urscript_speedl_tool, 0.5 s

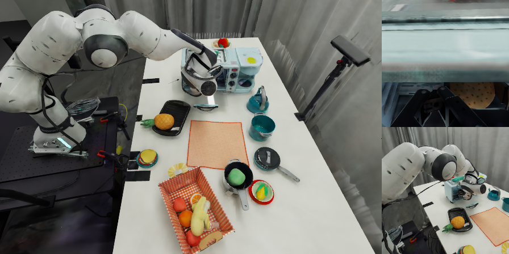R 73 694 933, 1 46 89, 100 1 -1, 61. Camera 793, -1 79 62, 100 1 0

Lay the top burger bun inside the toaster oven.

speedl(in_tool([-0.005, 0.001, 0.022, 0.00, 0.00, 0.00]), a=5)
rq_move(197)
